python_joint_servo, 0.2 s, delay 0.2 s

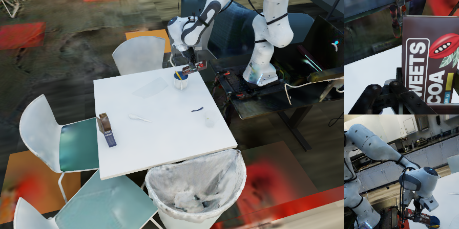R joints 8 16 -26 -134 7 121 -6, 366 -126 159, -44 13 -89, 33 94 -2, 64. Camera 815 933 1058, -17 -61 -77, -97 26 0
arm.servo_j([0.141, 0.280, -0.461, -2.340, 0.125, 2.119, -0.102])
arm.gripper.move(0.064)

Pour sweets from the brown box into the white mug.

arm.servo_j([0.075, 0.507, -0.424, -2.015, 0.174, 1.752, -0.158])
arm.gripper.move(0.024)
